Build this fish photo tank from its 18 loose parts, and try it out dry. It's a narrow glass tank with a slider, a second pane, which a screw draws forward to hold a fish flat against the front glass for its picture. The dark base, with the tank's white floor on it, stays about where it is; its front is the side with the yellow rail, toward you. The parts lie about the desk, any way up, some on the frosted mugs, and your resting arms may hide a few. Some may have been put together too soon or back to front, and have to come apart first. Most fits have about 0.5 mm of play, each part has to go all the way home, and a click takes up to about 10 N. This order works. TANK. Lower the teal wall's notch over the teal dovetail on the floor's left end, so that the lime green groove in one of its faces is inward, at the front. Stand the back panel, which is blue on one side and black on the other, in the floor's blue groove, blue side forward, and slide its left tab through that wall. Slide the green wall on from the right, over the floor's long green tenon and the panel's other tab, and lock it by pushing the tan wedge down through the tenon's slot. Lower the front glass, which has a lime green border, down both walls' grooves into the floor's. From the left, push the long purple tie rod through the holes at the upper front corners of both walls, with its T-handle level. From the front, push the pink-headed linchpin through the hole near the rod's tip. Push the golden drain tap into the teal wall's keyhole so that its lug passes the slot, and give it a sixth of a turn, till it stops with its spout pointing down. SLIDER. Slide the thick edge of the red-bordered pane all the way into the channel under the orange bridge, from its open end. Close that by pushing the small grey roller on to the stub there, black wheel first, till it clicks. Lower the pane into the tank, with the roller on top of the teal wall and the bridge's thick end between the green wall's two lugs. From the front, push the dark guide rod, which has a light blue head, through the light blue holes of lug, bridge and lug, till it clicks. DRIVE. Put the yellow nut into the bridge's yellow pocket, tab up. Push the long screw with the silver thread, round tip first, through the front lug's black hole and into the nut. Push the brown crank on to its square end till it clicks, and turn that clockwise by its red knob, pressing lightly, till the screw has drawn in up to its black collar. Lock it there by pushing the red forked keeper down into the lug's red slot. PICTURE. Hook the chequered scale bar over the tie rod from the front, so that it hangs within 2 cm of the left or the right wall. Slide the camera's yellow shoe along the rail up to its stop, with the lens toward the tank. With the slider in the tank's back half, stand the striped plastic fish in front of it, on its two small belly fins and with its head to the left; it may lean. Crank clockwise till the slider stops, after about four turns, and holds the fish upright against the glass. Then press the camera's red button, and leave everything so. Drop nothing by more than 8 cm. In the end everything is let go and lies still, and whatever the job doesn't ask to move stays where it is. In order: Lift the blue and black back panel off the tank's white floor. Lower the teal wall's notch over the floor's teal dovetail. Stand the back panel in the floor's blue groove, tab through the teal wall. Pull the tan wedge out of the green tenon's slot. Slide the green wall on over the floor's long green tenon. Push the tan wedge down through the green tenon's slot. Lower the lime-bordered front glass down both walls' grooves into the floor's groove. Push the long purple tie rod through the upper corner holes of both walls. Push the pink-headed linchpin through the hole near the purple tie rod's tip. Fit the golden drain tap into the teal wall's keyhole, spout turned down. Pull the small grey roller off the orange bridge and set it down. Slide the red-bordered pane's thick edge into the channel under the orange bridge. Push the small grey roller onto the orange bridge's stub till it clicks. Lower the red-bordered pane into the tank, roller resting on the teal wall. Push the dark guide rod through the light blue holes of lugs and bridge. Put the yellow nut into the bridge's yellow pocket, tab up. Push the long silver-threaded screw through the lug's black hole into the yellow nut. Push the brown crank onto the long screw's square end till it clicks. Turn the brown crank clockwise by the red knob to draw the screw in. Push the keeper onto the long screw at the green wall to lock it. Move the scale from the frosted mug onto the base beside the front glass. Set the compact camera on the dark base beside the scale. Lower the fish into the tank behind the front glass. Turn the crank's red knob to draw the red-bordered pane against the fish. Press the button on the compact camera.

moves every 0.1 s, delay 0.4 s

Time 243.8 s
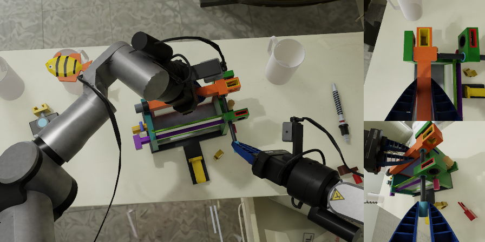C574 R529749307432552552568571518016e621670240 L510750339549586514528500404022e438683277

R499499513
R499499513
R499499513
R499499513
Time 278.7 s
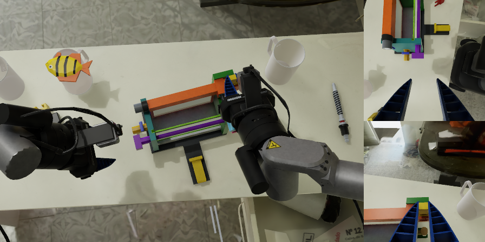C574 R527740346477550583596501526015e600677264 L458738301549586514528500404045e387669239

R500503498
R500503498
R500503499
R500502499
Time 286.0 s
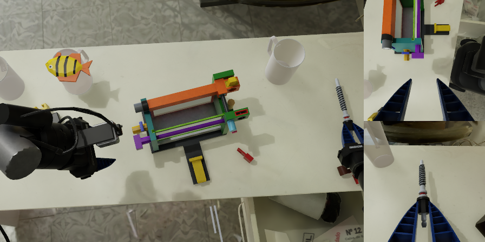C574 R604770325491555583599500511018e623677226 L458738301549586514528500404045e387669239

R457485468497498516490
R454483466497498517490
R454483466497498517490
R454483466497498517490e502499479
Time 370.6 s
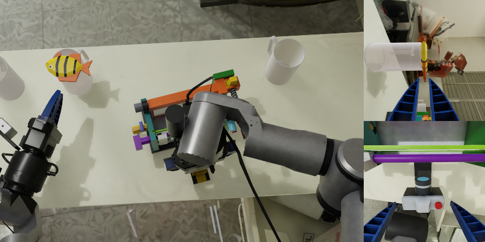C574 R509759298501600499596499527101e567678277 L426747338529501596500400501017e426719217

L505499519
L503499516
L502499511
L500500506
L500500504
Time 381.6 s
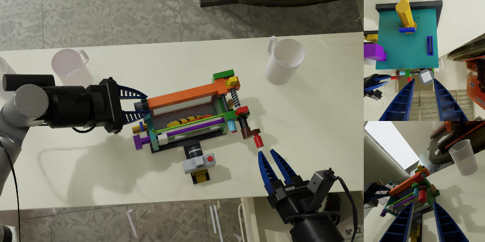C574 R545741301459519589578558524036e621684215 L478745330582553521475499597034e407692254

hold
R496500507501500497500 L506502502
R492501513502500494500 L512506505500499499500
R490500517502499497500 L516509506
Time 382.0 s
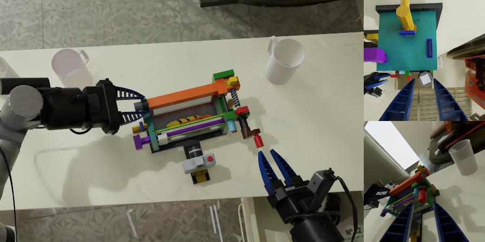C574 R545741301459519589578558524036e621684215 L477745331583551522475500597034e408694253

R490501518 L516510505
R493501515 L513508504
R495500511 L509506503
R497501506 L505504499
R498500504 L504502495
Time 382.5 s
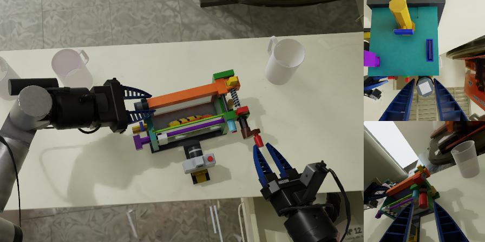C574 R542742306460520589581553524036e619687217 L482747332584550523474501596034e411695254

R499500502500500500470 L502502495
R500499501500500500470 L499502498
R500499501500500499484 L497502499
R500499501500500499490 L497502499
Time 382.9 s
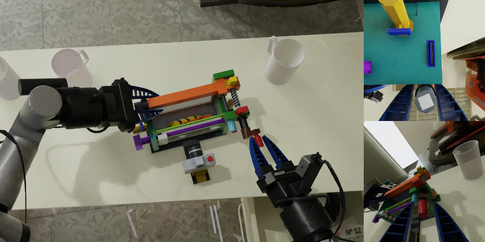C574 R541743310460520589581553525036e618689219 L486749332584550523474500597034e413697256

R499499501500500500490 L497502499
R499499501500500500490 L497503500
L497502500
L497502499
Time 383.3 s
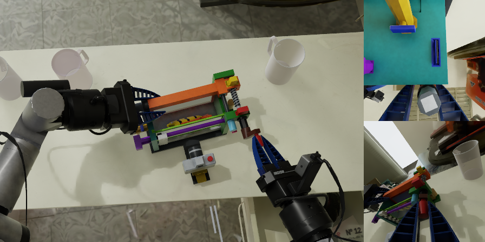C574 R541743310460520589581553524017e617689219 L487749332584549523474500597034e413697255

L498502499
hold
hold
hold
hold
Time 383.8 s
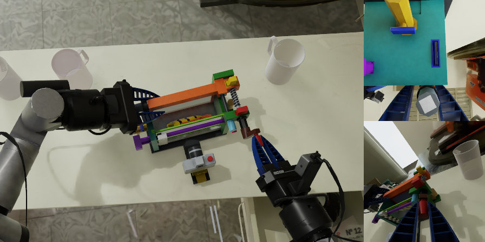C574 R540743310460521589581553524017e617689219 L487749332584550523474500597034e413697255

hold
R504503502 L499500500
R509507503500499500490 L498500500
R510512503
R509516503
R503516501 L501498501
R500516500 L501498500
R497515499 L501498500
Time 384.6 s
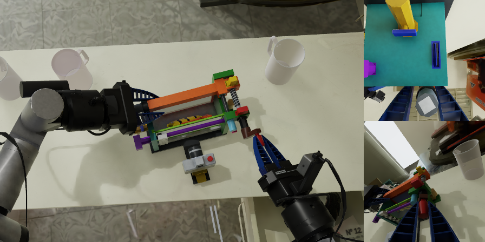C574 R542744310459520589580554525017e617689220 L486750331584550522474500597034e413697255

R494514498
R491512497 L501499500
R489510496 L501499499
R487507496
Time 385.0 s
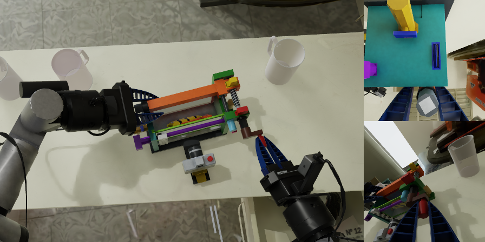C574 R543750311459520589581553525017e616691220 L486750331584550522474500597034e413697254

R485505495 L500500499
R484502495 L500500499
R484499494 L501500498
R484495494e494507491
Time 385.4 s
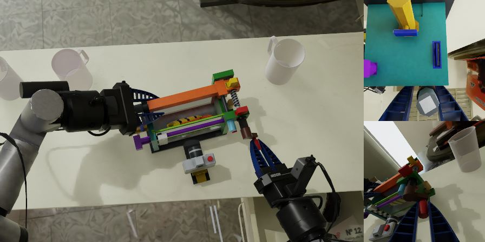C574 R540754310459520589581553525017e613695220 L486749331584550522474500597034e413697254

R485492495e495506491
R488489496 L500501499
R489487496 L500501498
R492485498 L500501498
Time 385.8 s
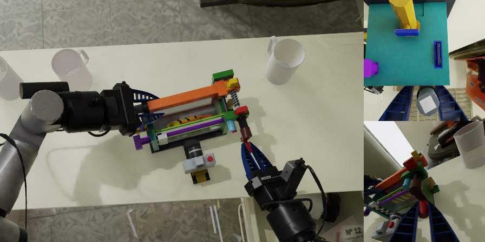C574 R536756309460521589581553525017e610698219 L486749331584550523474500596034e412697254

R496484499
R499483500 L500500499
R502483501 L500500499
R506485502 L500500499
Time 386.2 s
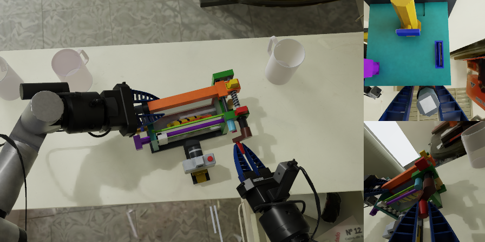C574 R531752307459521589581553525017e610699217 L486749330584550523474500597034e412697254

R508486503 L500500499
R510488504 L501500498
R512490505
R514494505
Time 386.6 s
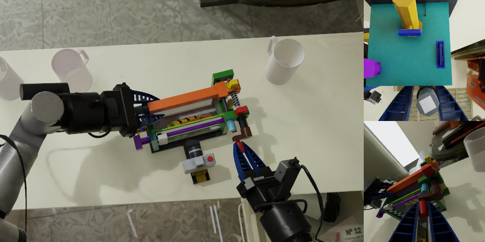C574 R530746307459521589581554525017e612696217 L486749330584550522474500597034e412697253

R515496505 L500501498
R516500506
R516503506e503496495
R515507506e501499494 L500500499
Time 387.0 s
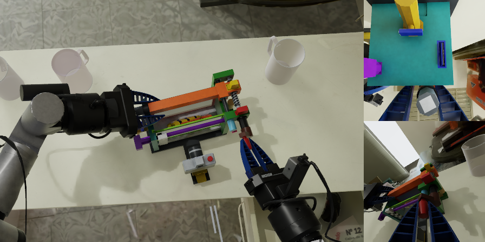C574 R534742308458521588580554525017e615693217 L487749330584550523474500597034e412697253

R516510506 L501500498
R511509504
R508506503
R503503501
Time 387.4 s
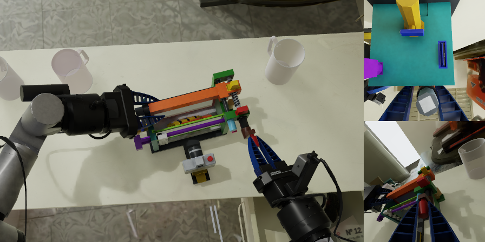C574 R538742309457520588580554526017e617690216 L487749329584550523474500597034e411697253

R502502500
R502502500
R501502500
hold
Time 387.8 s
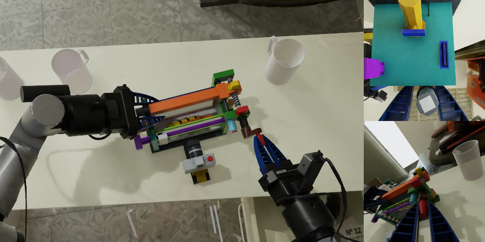C574 R542744310459520589581553526017e617690216 L487749329584550523474500597034e411697252

hold
hold
hold
hold
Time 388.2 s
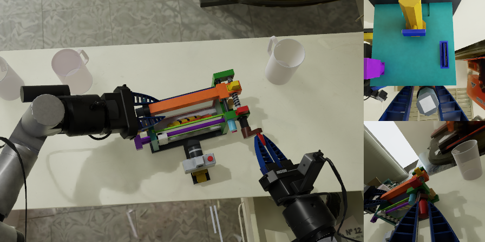C574 R542744311459520589581553525017e617690216 L487749329584550523474500597034e411697252

R503504501
R505509502 L500500499
R505514502
R502515501
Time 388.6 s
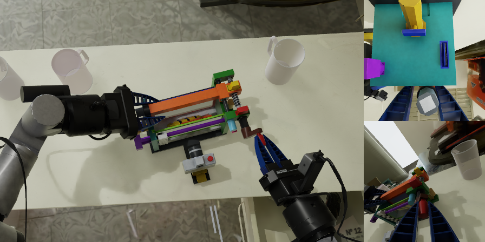C574 R542744311459520589581553525017e617690216 L487749329584550522474500597034e411697252

R498515499 L500500499
R495514498
R492513497 L500500499
R490511497 L501500499
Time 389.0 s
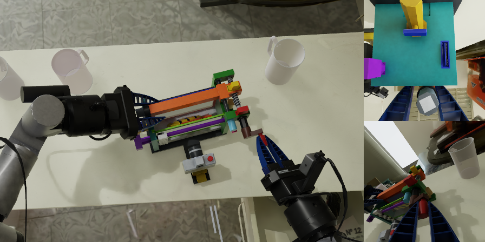C574 R544748311459520589581553525017e616692216 L487749328584550522474500597034e411697252

R487509496 L501500498
R485506495
R484502495
R484500495 L500500499
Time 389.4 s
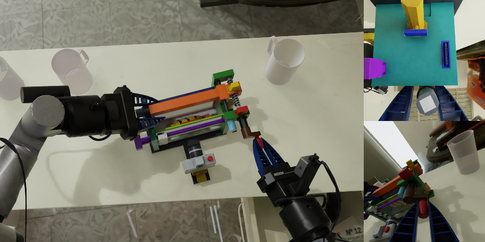C574 R542753311459520589581553525017e613695216 L487749328584550523474500597034e411697252

R484496495 L501500498
R484493494
R485489495e496504491
R488486496e497503490 L500500499
